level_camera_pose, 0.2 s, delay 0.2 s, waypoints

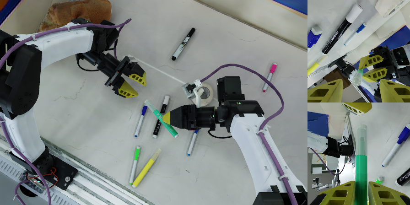R 37 648 140, -94 33 3, 33 93 17, 14. L -42 659 235, 79 35 -51, 60 -63 50, 39. Camera 758, 0 96 28, 100 0 0
R509662285406533503533593517014 L490665309579535449560437550039

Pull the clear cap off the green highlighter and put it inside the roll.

R509660285405533503533593518000 L490662307579532448559439552040
